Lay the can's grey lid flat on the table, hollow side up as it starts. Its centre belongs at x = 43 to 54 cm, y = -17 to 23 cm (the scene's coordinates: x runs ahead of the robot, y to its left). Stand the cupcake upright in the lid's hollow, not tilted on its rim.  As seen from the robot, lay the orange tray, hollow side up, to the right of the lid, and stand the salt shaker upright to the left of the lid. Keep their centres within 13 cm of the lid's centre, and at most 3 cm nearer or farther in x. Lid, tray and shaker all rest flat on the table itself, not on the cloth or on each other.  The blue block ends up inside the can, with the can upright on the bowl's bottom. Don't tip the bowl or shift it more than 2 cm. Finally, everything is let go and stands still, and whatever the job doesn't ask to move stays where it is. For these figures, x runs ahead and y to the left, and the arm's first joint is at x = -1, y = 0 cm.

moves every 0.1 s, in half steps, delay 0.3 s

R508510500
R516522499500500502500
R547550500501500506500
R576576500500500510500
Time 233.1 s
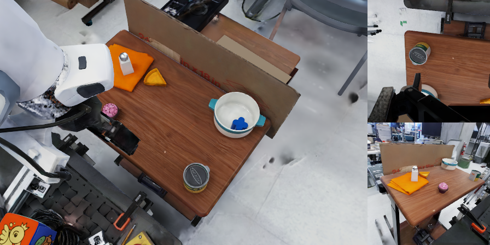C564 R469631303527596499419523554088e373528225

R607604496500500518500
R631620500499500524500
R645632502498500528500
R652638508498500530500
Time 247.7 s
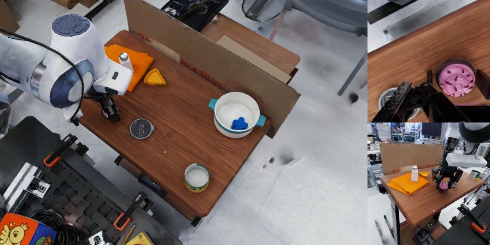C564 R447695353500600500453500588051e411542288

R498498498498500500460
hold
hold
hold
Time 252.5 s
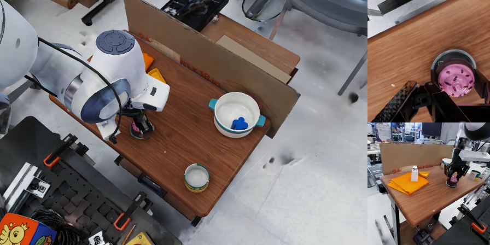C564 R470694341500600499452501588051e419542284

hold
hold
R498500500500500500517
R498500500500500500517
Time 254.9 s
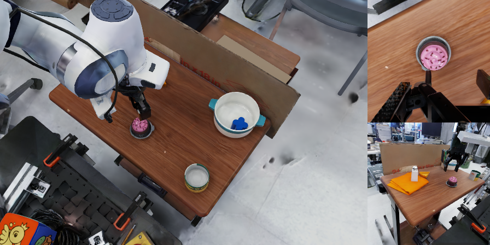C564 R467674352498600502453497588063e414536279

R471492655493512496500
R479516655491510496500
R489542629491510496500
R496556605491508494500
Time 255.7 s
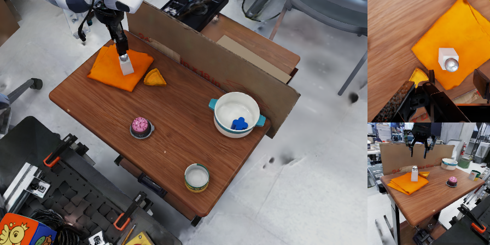C564 R455668392497600503459496591055e412546293

R510498502495504493500
R508496500495504493500
R507496497493504494500
R507498497493504494500
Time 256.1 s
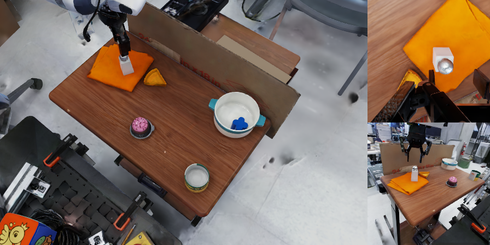C564 R456672394497600502459497591055e413550297

R505498497495502495500
hold
hold
hold
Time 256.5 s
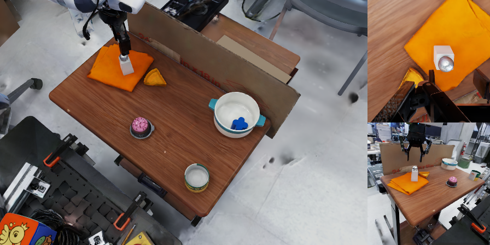C564 R456671394499600501460499592055e413550297

hold
hold
hold
hold
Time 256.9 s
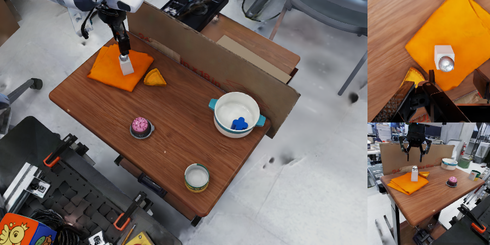C564 R456671394499600500461500592055e413550298

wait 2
R497512493500502500500
R496524489
R495552487500504500500
R495576487
R496580491
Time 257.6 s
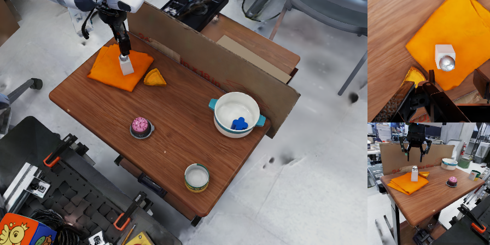C564 R456672394500600499461500592055e413551298

R497576495
R498556500504504499500
R498538502506504499500
R497520503506504499500
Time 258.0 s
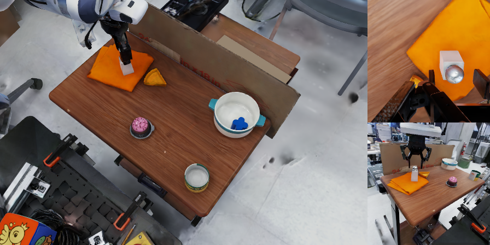C564 R456683392499600497461502592055e414554301

R497510503506502499500
R497504503
R497502503
R497502503
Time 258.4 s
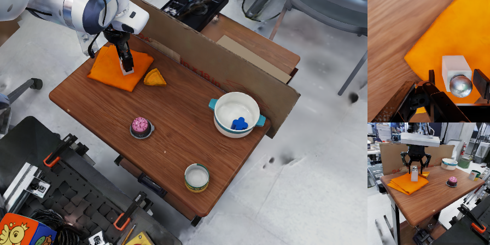C564 R456688392500600497462502593055e415557303

R497502503
R497502503
R496502501
R495502497502502502460
R495502497502502502460
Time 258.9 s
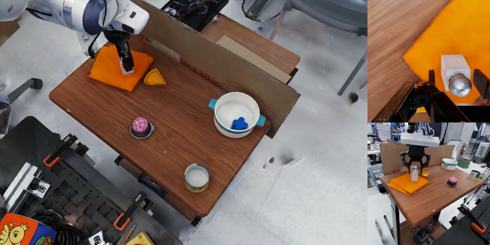C564 R457688392500600499462501593055e415557303

R494500499502502502460
R494498499502502502460
R494496499502502502468
R496496499500500502470
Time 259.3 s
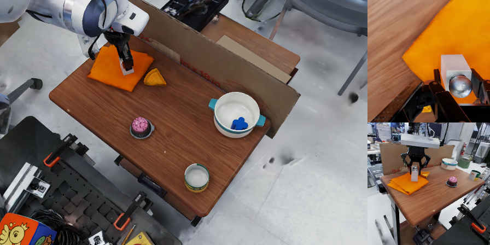C564 R456688392501600499463501593032e415557303

R497496497500500502470
R497496497500500502470
R497496497
R498496498
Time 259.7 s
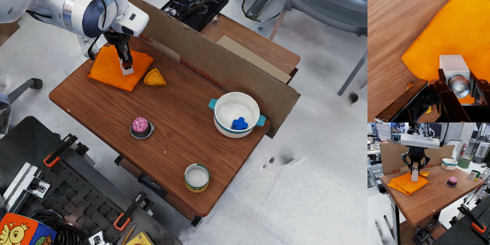C564 R456688392500600500463500593030e415557303

R499496496
R501496496
R501482496
R501468496
R501448494
R500432492
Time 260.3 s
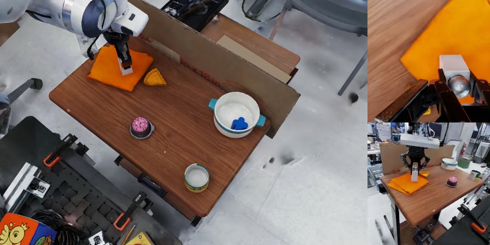C564 R456688392499600500464500593030e415556302

R495440456
R490456422
R484484376498496500490
R480504346498494498490
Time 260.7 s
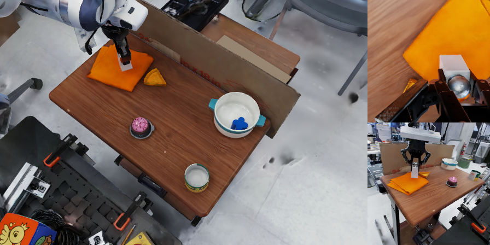C564 R456680392499600501464499593030e414552299

R481516349500492498490
R483522359501492496490
R489520391503492497490
R493520417503494497490
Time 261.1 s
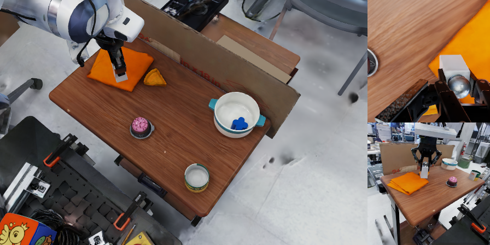C564 R453681374498600499464500593030e412544291

R501520447503494495490
R505520468503494495490
R511518488503494497490
R515518499503494497490
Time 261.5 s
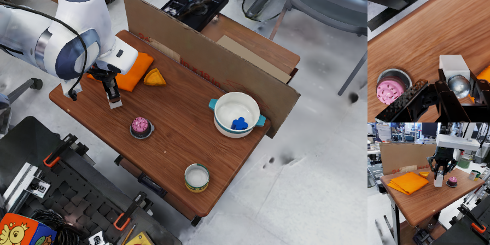C564 R450686357498600498463501593030e411539285

R517514508503496497490
R518516512503496497490
R515516516503496497490
R517516516503496497490
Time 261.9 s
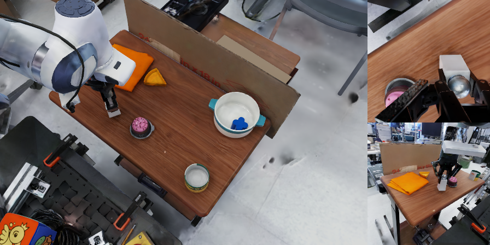C564 R449688355498600498462501593030e411539285

R517514516503496497490
R517512516503496497490
R517510516503496497490
R515510516
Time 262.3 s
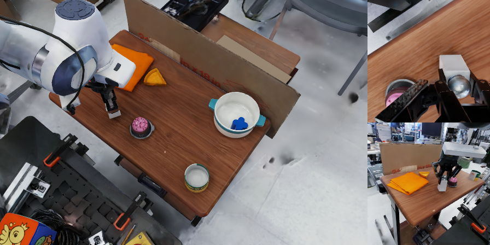C564 R449689354498600499462501593030e412539285

R515510516
R514508513
R512504511
R509502508
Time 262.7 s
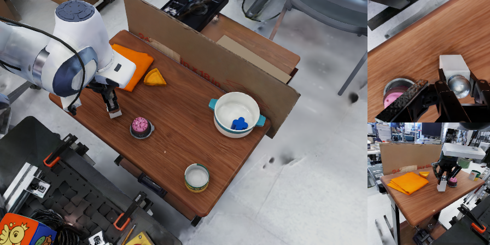C564 R450689355499600500461500592030e412540286

R505500505
hold
hold
R498498498
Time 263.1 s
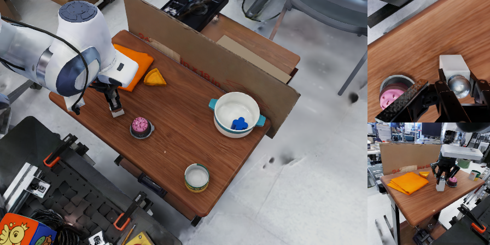C564 R451690357500600500461500592030e412541287

R497498495
R497498495
R497498495
R497498495
R497498495
R497498495
R497498495
R497498495
R497498495
R497498495
R498498498
hold
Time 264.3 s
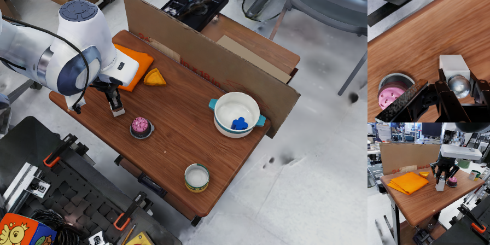C564 R451690357500600500460500592030e412541287

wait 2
R498498500500500500521
R498498500500500500521
R498498500500500500521
R498498500500500500514
R498498498500500500505
R500498498
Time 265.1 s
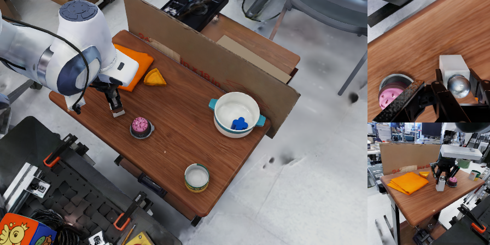C564 R451690357500600500460500592049e412541287

R500498498
R500498500
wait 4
R500486500
R500470500
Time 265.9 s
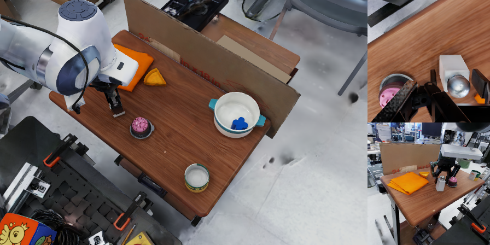C564 R451690357500600500460500592052e412540286

R502440500
R502412500500502500500
R525410526500514500509
R548418551502524500509
R583450589502542500521
R609484620500556500515
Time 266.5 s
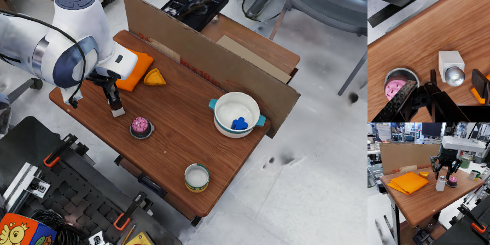C564 R453678358499600499464500593057e411538282

R618522634500562502516
R621558643500562502507
R599586628499552504500
R578602611499540504500
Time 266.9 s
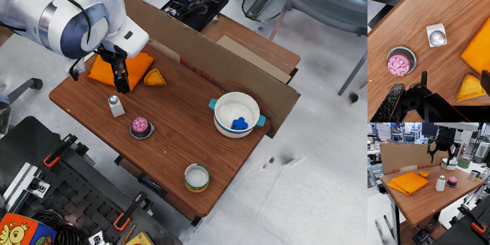C564 R465669367501600500486500599076e412539284

R548596582501526506500
R527580557503514507500
R514556540503508507500
R508534530503504505500
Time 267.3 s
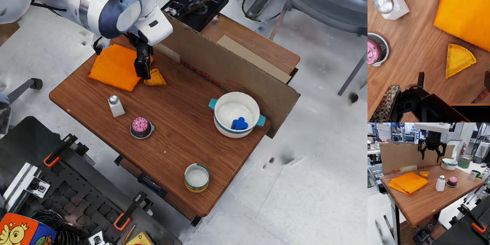C564 R477679381502600499509501600080e418551296

R505522526503504505500
R501520523503502505500
R502520521503502505500
R500522518503502505500
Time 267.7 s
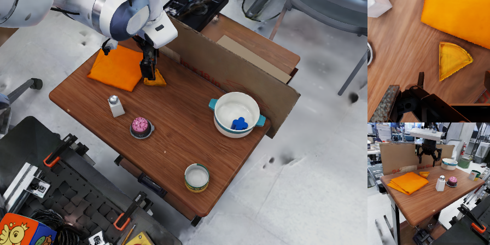C564 R479682383502600498511501599080e420556300

R501522516503502505500
R501518513
R500512508
R501504504
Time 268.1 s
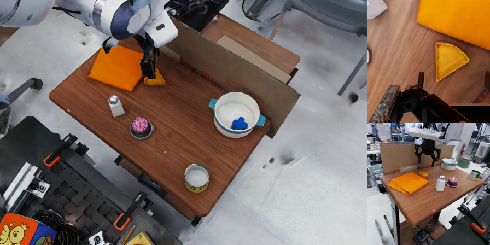C564 R479684384501600499513501599080e420557301

hold
R500494500
R498494498
R497496497
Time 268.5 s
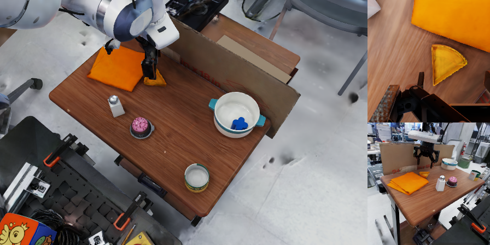C564 R479686385500600500513500599080e421559302

R495496497
R495496497
R495496497
R497496495
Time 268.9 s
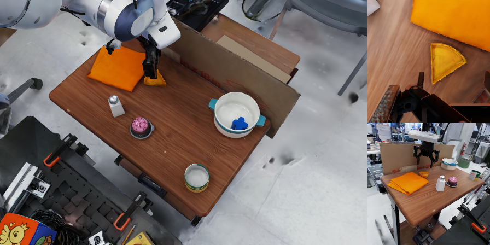C564 R479685386500600500512500599080e421559302

R497496495
R499496496
R497496495
R497498495
R497498495
R497500495
R497500495
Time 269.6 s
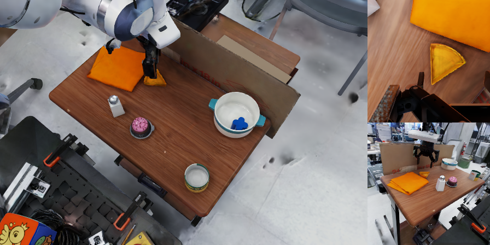C564 R479685386500600500512500599080e421559301

R499500496
hold
hold
hold
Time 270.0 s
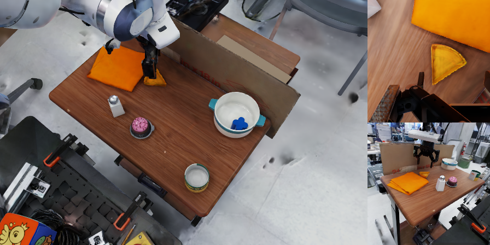C564 R479685385500600500512500599080e421558301

hold
R502514500
R502528500
R504542501500498500500
R507554506
R510550510
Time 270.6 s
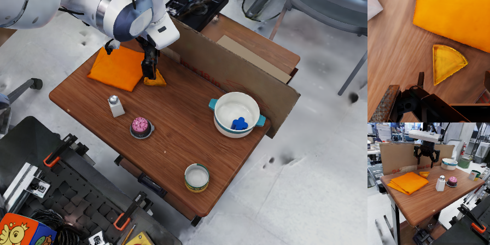C564 R478686384499600499512501599080e421558301

R512544513
R513532515
R513522517
R512516519
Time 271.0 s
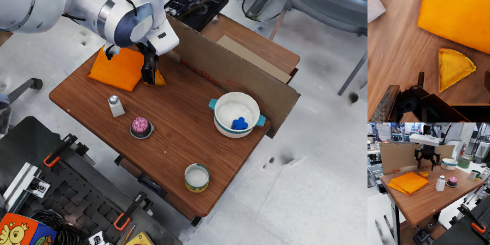C564 R478690383498600498512502599080e422560302

R512516519
R511526517
R509534514
R506534511
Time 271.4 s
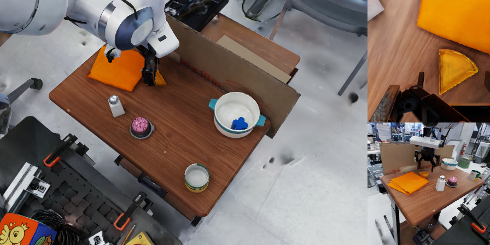C564 R478691383499600499512501599080e422561303

R506532510
R504522509
R505514507
R505506507
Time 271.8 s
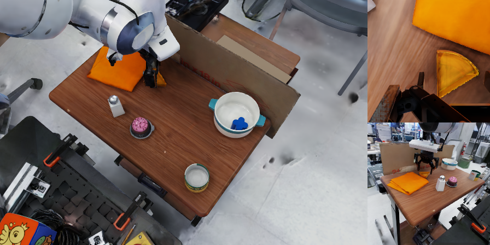C564 R479696384499600499512501599080e423563304

R505502507
R503500507
R503500507
R501502506
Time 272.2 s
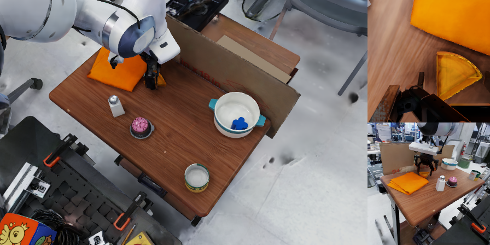C564 R479698384500600500512500599080e423565305

R501502506
R501502504500500500460
R502502502500500500460
R500500500500500500460
R500500498500500500460
R500500498500500500460
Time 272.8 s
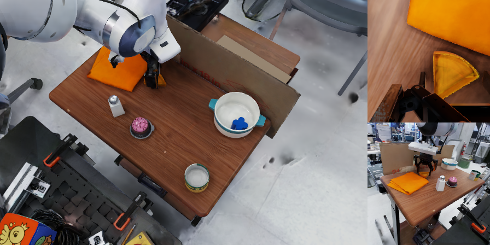C564 R479698385500600500512500599062e424565305

R498500498500500500460
R498500498500500500460
hold
hold
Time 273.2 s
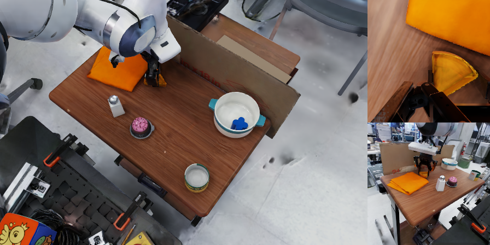C564 R479698385500600500512500599058e424565305

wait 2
R498486498
R498472498
R501446486
R504420474
R508404426
R510398377
R511406333
R508416309
